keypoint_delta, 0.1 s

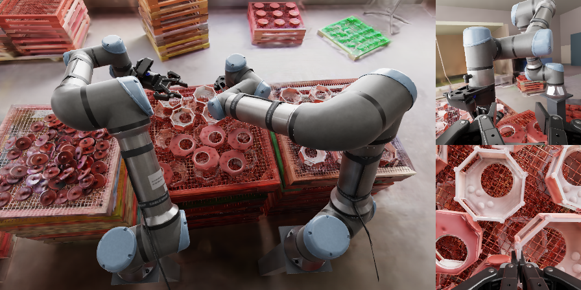R 75 858 699, 4 100 5, 80 -6 60, 5. L -138 685 683, 92 -1 -38, -38 12 -92, 55. Camera 954, 0 85 53, 100 0 0

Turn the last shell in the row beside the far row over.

R500503501505500501497500496 L500500500500500500500500500
